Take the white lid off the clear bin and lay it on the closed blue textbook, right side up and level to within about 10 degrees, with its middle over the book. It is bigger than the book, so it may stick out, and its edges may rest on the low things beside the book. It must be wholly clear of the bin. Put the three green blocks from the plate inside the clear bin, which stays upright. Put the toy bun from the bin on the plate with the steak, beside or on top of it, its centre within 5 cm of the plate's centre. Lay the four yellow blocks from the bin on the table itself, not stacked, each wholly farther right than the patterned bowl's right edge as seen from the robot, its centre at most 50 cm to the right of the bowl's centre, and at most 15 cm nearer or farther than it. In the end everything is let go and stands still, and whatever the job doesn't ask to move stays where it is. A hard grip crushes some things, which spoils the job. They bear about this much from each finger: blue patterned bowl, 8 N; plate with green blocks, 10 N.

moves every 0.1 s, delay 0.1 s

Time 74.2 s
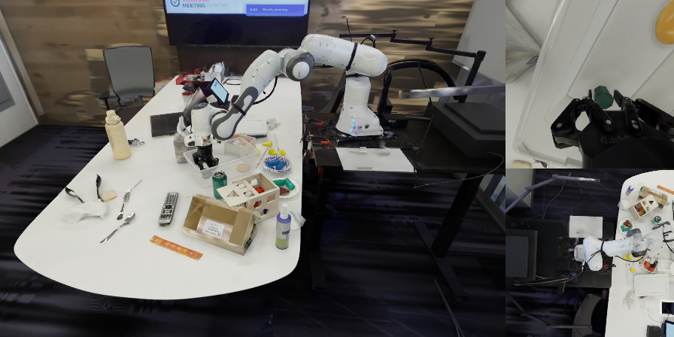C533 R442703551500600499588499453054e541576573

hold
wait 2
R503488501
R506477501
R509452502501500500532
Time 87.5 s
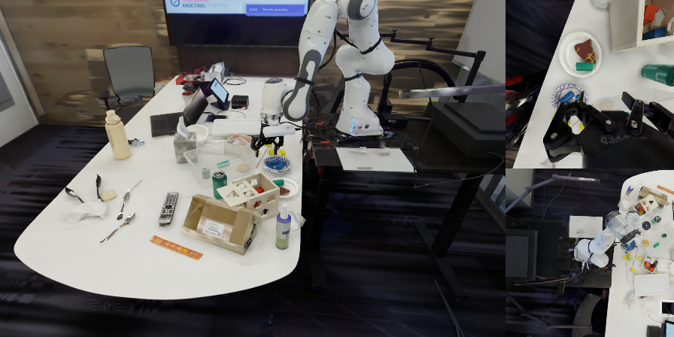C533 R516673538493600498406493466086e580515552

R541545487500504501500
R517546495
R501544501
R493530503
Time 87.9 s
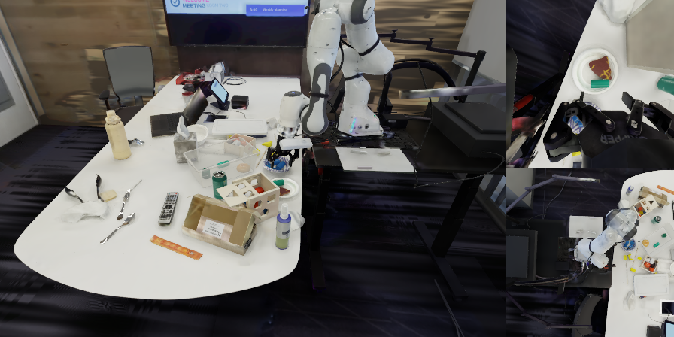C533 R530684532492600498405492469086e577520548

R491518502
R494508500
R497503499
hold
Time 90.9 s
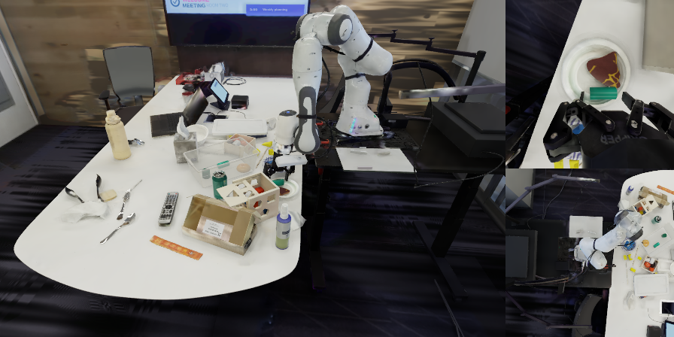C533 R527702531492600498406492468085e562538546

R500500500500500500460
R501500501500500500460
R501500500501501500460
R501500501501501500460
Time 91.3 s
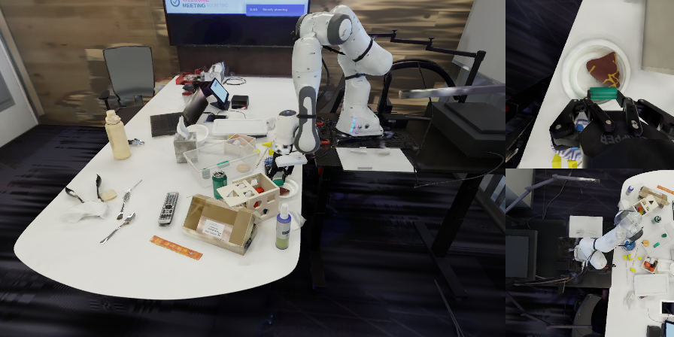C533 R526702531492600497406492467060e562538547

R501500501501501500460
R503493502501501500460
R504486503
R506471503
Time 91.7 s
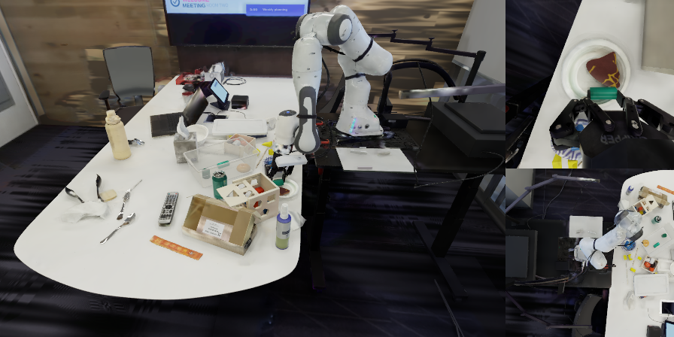C533 R526702531492600498406491467060e563537546

R508456503
R501433503500499499490
R495415503
R476410508499498497490
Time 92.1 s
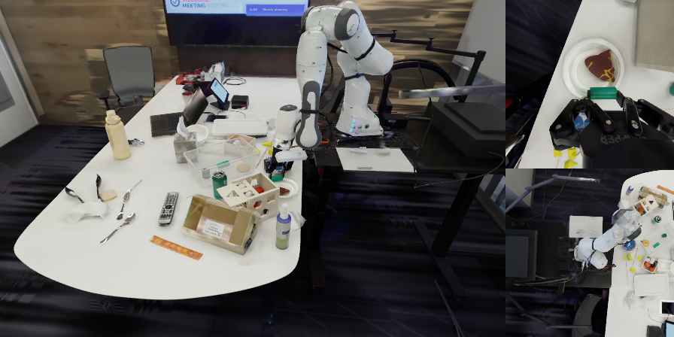C533 R524694533490600500407491466060e569531546

R462412512498497496490
R449428518498495495490
R439444524498495495490
R430464526499494495490
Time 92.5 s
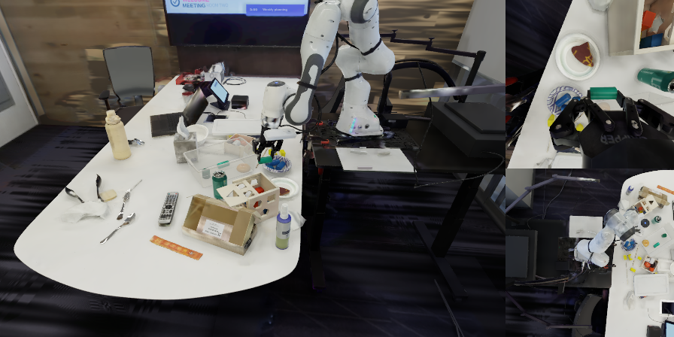C533 R510671536491600499408491462060e581517549

R423479524499492496490
R419493522500491496490
R415504521500490496490
R419524516501490496490
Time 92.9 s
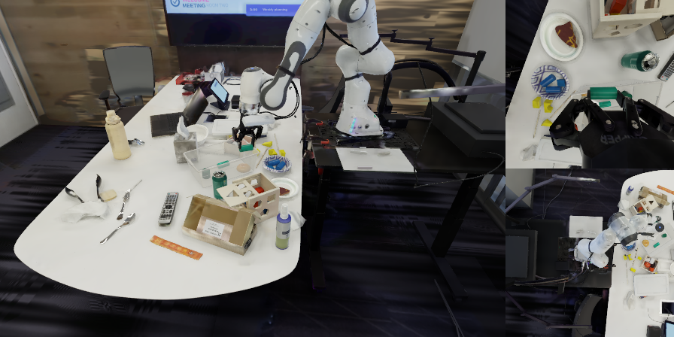C533 R488662545493600498410492458060e575518555

R423541511500490496490
R436562504500491497490
R446577500500491497490
R463580496499493497490
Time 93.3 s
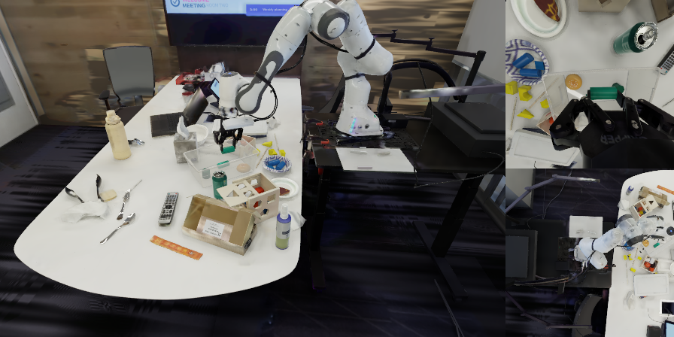C533 R467672552494600499413495451060e561532555

R475577493498495497490
R483561490497497498490
R486546489497497500490
R487530488496498501490
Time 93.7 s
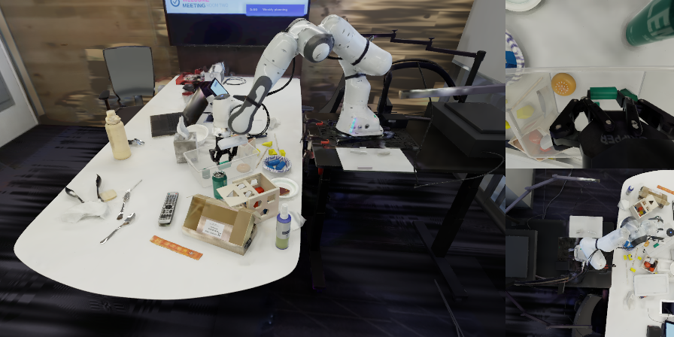C533 R463694553498600501415499448060e551550555

R489520488496498501490
R494513491496499501490
R499509494496499501490
R500504494496499501490
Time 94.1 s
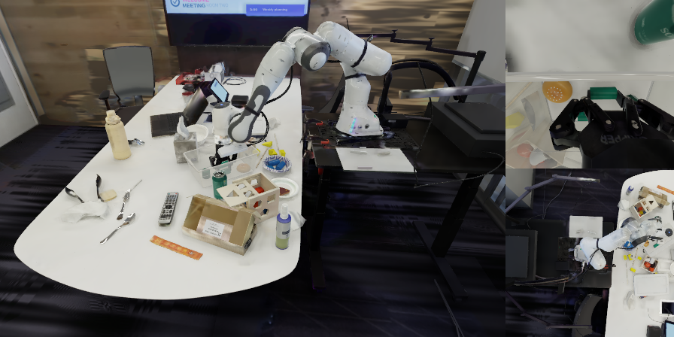C533 R463702553498600502415499447060e549557555

R499501494496499501490
R498499493496499501490
R498499493496499501490
R498499493496499501490
R499499493496499501490
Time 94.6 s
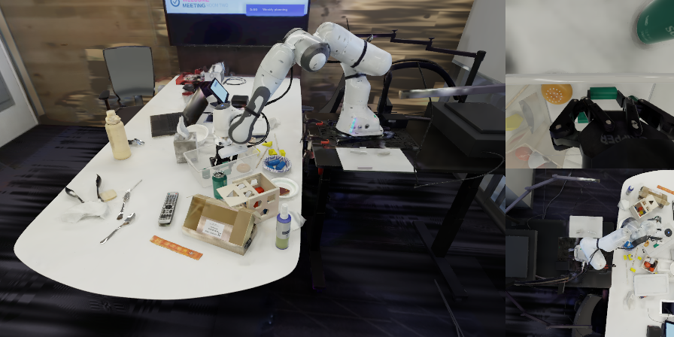C533 R463703553497600501415498447060e549558555

R499499494497499501515
R499499494497499500515
R500500495497500500515
R500499496498500500509
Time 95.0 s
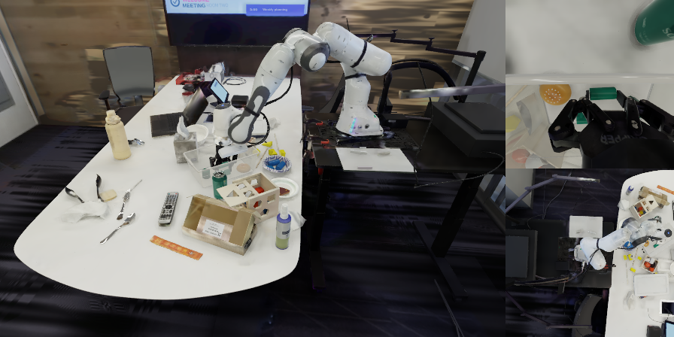C533 R462703552497600499415497447069e549558555

R499498498
R499498500
R499498500
R499498500
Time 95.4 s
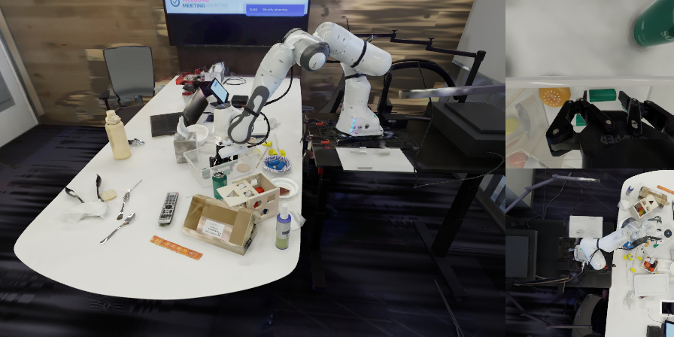C533 R463703551497600498415496447075e549558556

R499498500
R499498500
R500498500
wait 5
R504488502
R506477503
R514465507498491496500
R523456511497483492500
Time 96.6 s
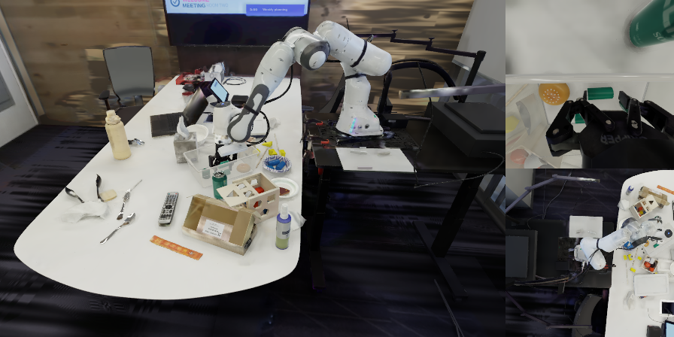C533 R462700551496600498416495446075e549555557

R533458518494471487500
R540463522493463483500
R543475528492458482500
R544485532491456481500
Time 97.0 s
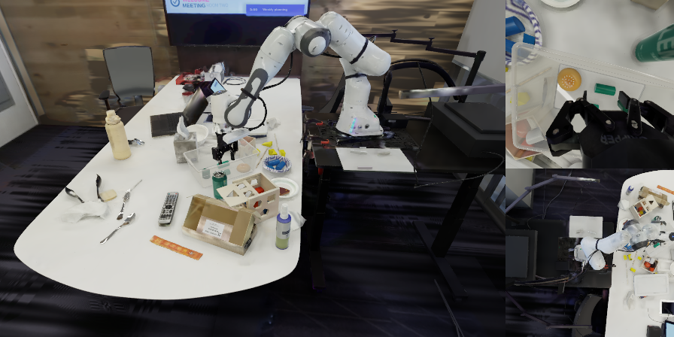C533 R468689555508599492434500425075e550546563

R543496532492459483500
R541504532493462484500
R528517522496473489500
R516527513498482492500
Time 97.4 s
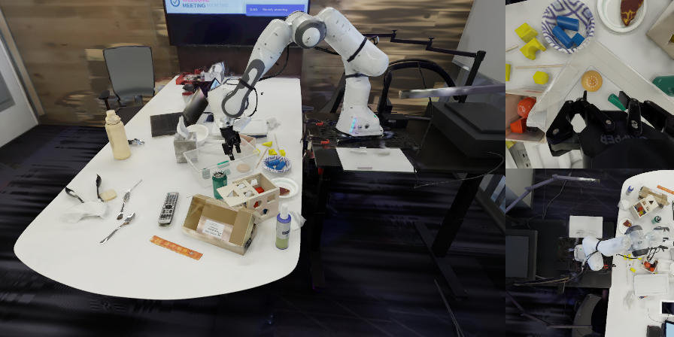C533 R479687565528596490468499405075e548542572

R507526506501490496500
R502522503502494497500
R499515502503497498500
R497509503503498498500
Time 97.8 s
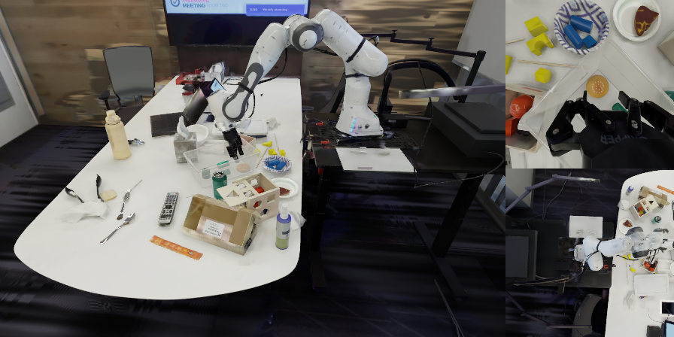C533 R483692566532594490478497403075e546545574

R497506504503498499500
R499506505503498498500
R500506504502499498500
R500505503
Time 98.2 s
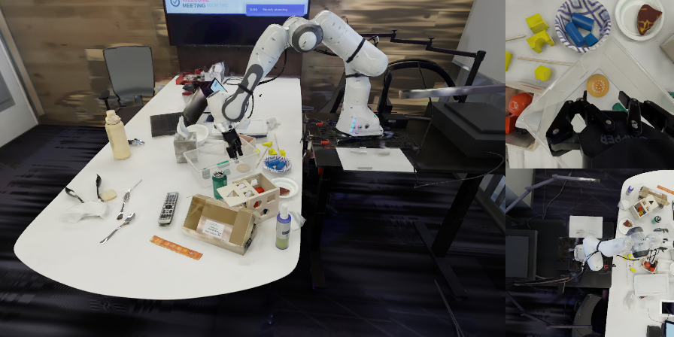C533 R482692567533594492480498402075e546546574

R499504502
R499501500
hold
R500498498
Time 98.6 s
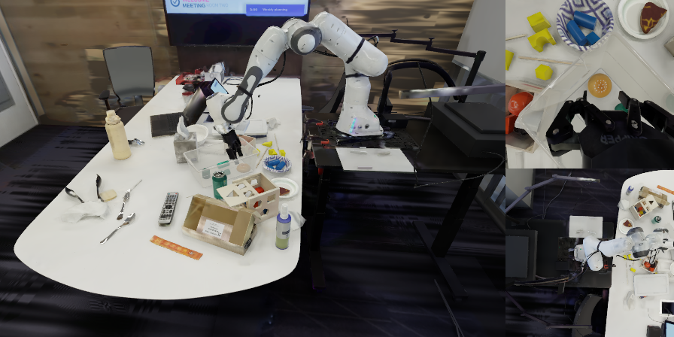C533 R482694568534594493480500402075e545548574

R501498499
R501499500
R502499500
R502499500
R502499500
R502499500
R502499500
R504505499501500501500
R506511498501500502500
R508517498501500503500
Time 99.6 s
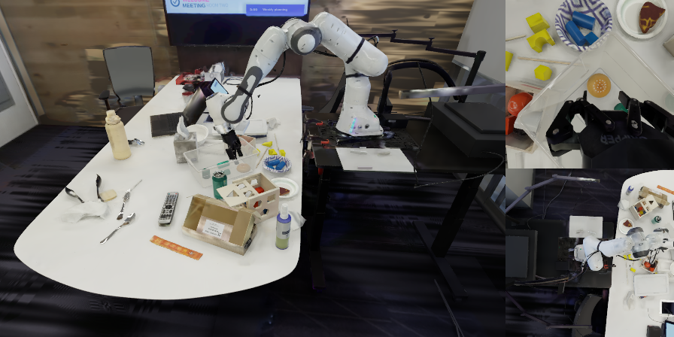C533 R482694567534594493480500402075e545549574

R508522498501500504500
R507524498501500504500
R506524498501500503500
R504522499501500503500
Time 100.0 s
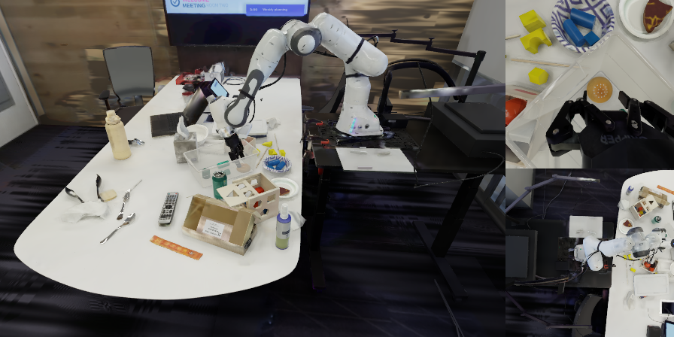C533 R485699566534594493480500402075e545550574

R503519499501500503500
R501517501501500503500
R500515503
R499511503
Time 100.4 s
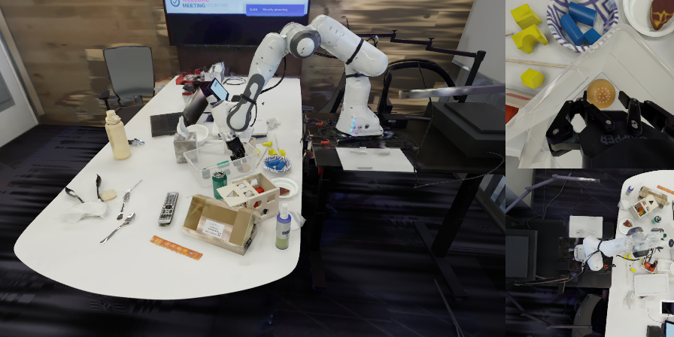C533 R487703566533594494480500402075e544552573

R498508502
R497506501
R496505501
R496504501
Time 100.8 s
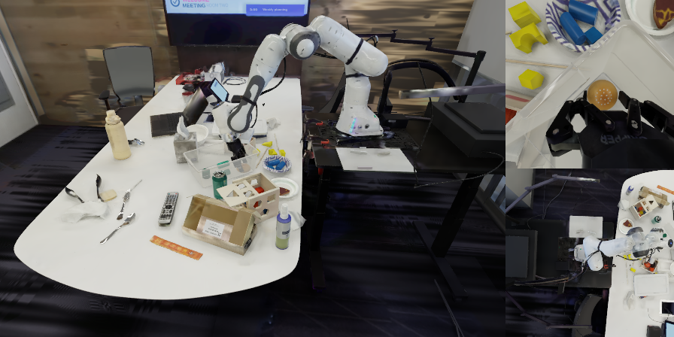C533 R487705567533594494480501402075e544553573

R498504501
R499503500500500501460
R500502500499500501460
R500501499499500500460
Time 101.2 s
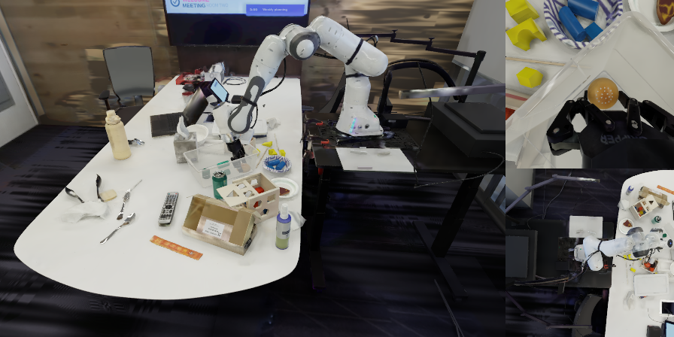C533 R486705567531595494480501402070e544553573

R501502499499500500460
R501502499500499500460
R501502500500499500460
R501502500
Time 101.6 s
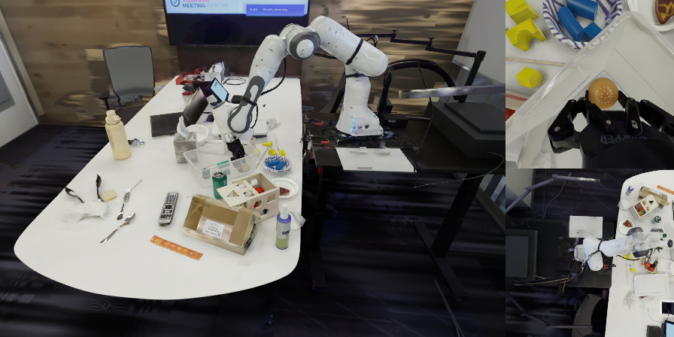C533 R486705567531595494479500402067e544553573

R501502500
hold
hold
hold
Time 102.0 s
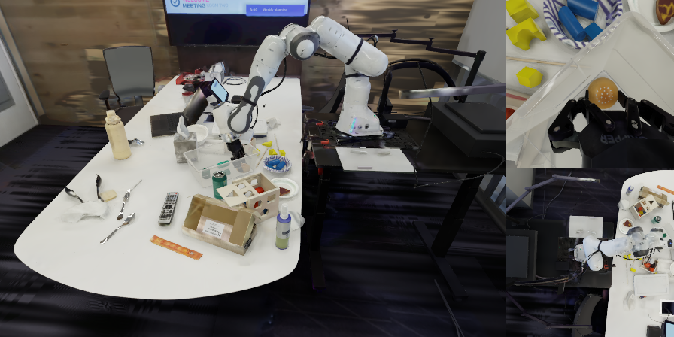C533 R486705567531595494480500402067e544553573

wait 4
R502494500
R502486501
R503470502
R503454504
R501428503
R500406502
R509394499
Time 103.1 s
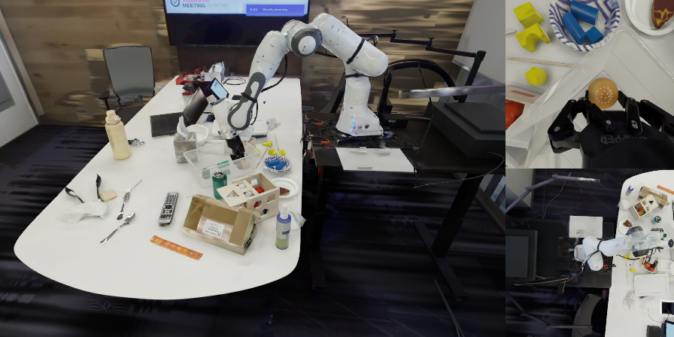C533 R485699567530595494480500402067e546547573

R518391497500500500490
R538405494
R556420491502500501490
R577445481503501501490
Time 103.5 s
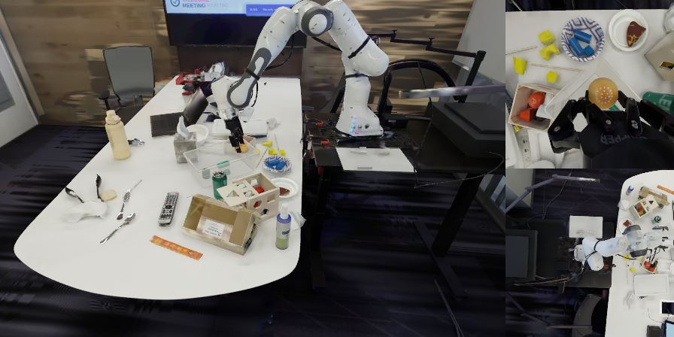C533 R486674564528596492481498402067e555530573

R590464473504501502490
R591486461504501504490
R588500451503501505490
R575514442503501506490
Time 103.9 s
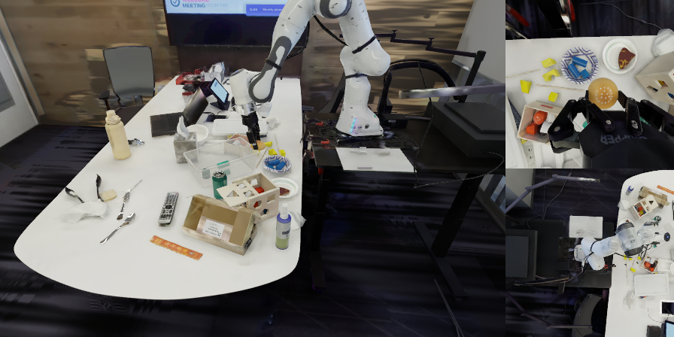C533 R508668555526596494481499402067e568516570

R562523437502502506490
R545532435501503505490
R531539434501503505490
R516545444501503503490
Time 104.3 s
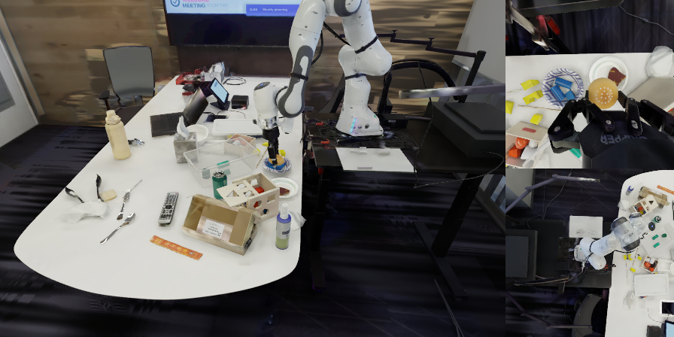C533 R527677535521598496482500402067e572516561

R505549452501503503490
R495546464500503502490
R490541472500503501490
R489532481499503500490
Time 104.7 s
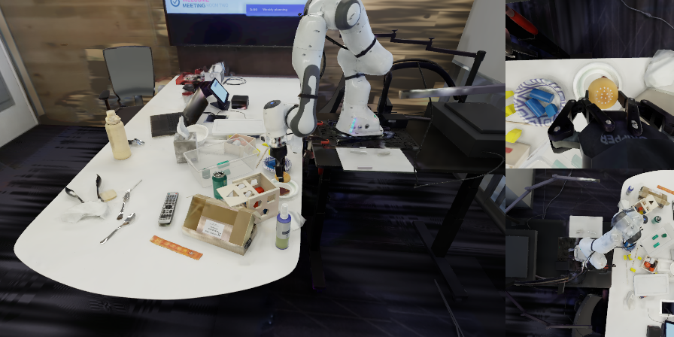C533 R532691523517598498483501402067e568526551

R489524486499503500490
R492515492498503500490
R495508497498503500490
R496501496498503500490
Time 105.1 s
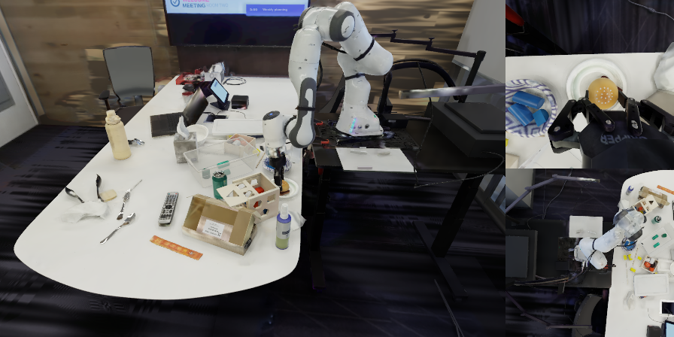C533 R531700522517599499482502402067e564534547

R496497495498502499490
R495495493
R495495493
R496495493
R496495493
R496495494498501499521
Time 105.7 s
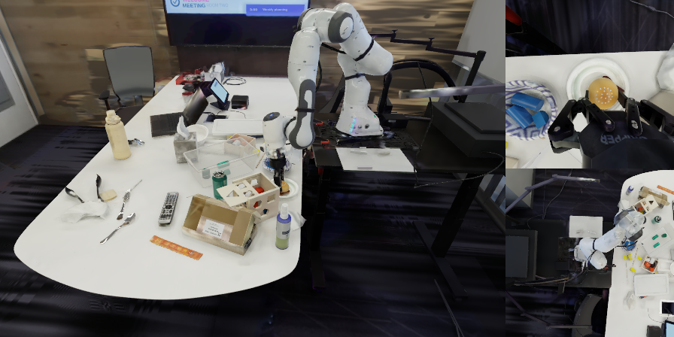C533 R531701522517599498481502402067e563535548

R497496495498501499521
R499497498499501499521
R501498499500500499514
R503498500500499499506
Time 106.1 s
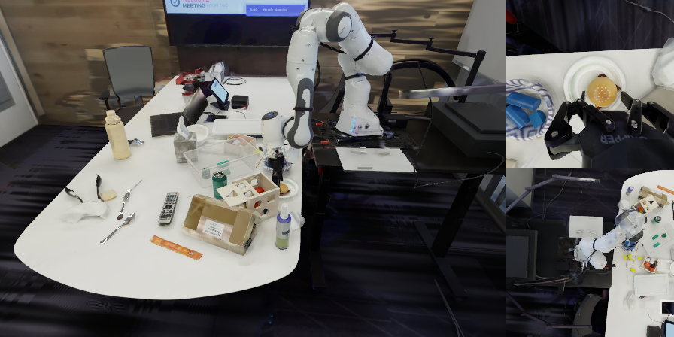C533 R529701521517598496479500402085e562535549

R503498500
R502498501
R501498502
R500498502
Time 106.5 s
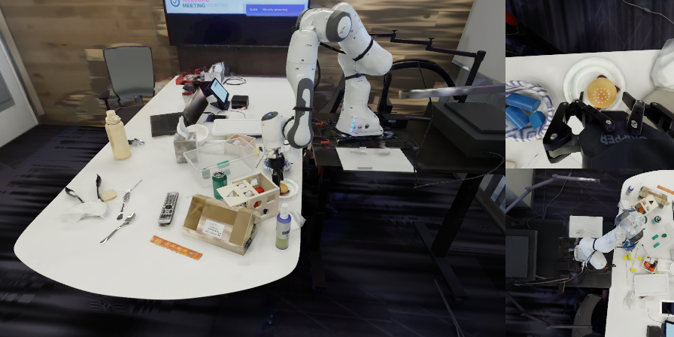C533 R530701520518598496480500402088e562535549

R500498502
R500498502
R500498502
R500498501
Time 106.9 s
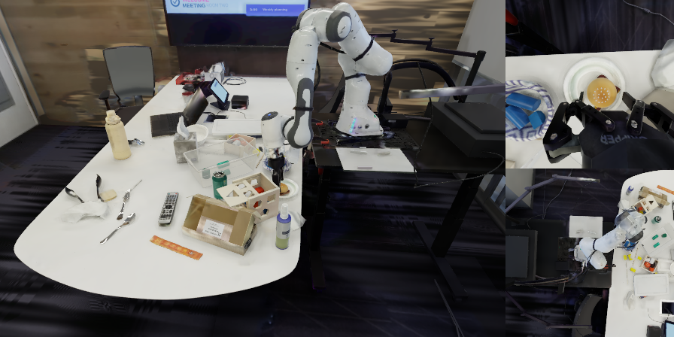C533 R530700520518598496480500402088e562535549

hold
hold
R501500502
R501500502
R501500502
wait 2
R499491501
R498481501
R497462501
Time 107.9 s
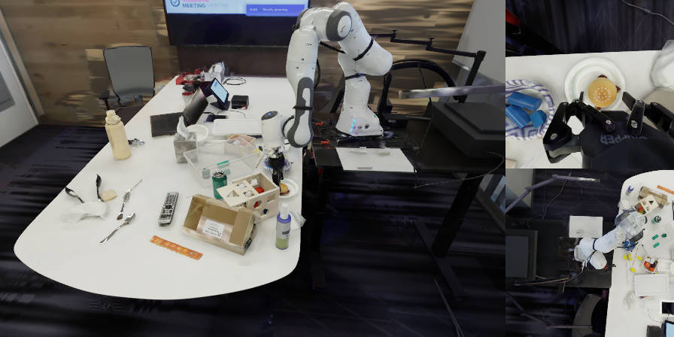C533 R530699521518598496480500402088e563534550

R497445500
R498430500
R500421500
R504428500
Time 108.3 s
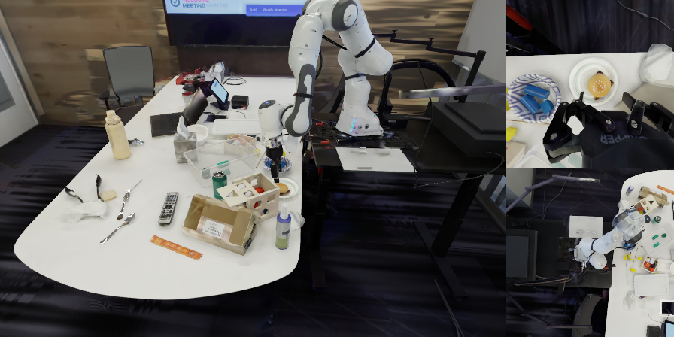C533 R527686521518598496482499402088e569524553

R506439500
R507463500
R507482500502502501500
R505496499502502501500
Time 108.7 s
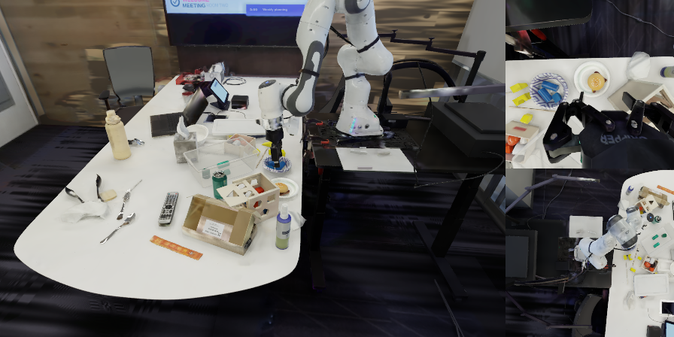C533 R527668521518598495482499402088e578512559

R504502498502502500500
R501503497
R499502497
R499502497
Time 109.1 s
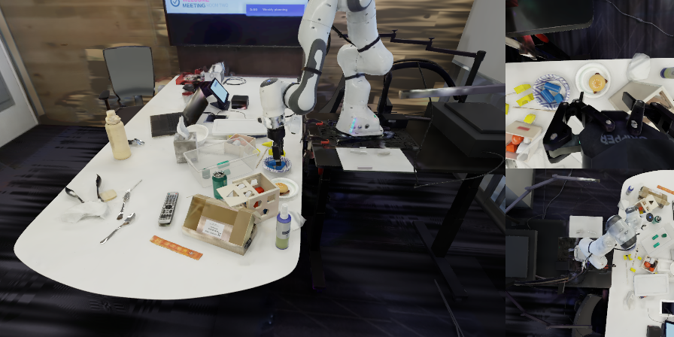C533 R529667522518598496481500402088e580511559

R499502497
R498502497
R498502498
R497502499
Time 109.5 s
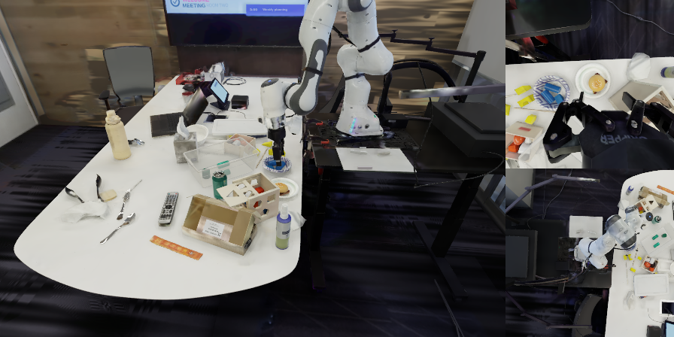C533 R529667521518598497480500402088e580511559

R497502499
R497502499
R498502499
R499501499
hold
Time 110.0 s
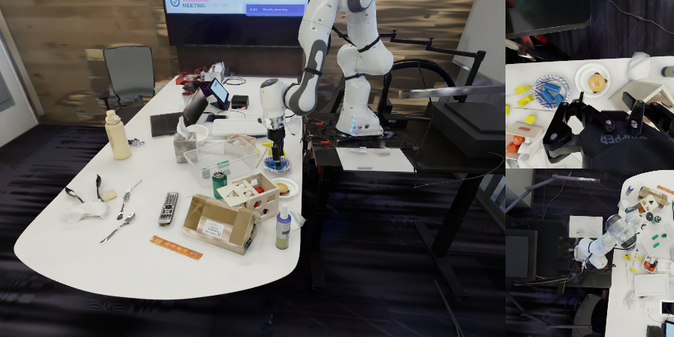C533 R529668521518598497480500402088e580512559

hold
hold
hold
hold
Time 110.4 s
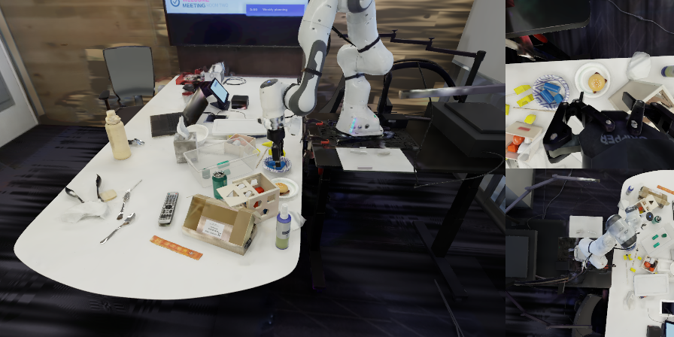C533 R528668521518598497480500402088e580512558

hold
hold
hold
hold
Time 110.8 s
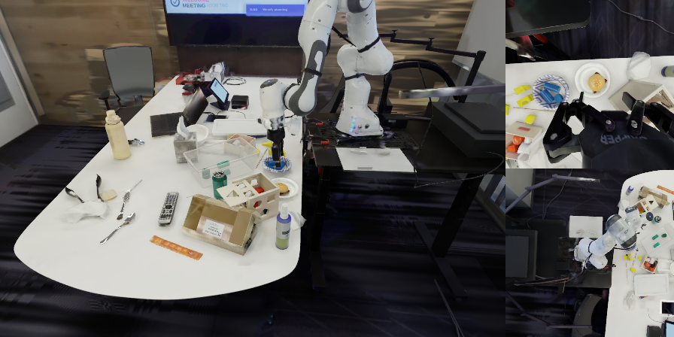C533 R528668521518598497480500402088e580512558

hold
hold
hold
hold
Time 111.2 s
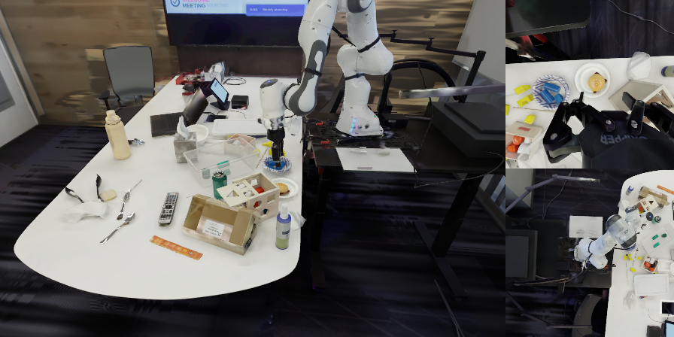C533 R528668521518598497480500402088e580512558

done
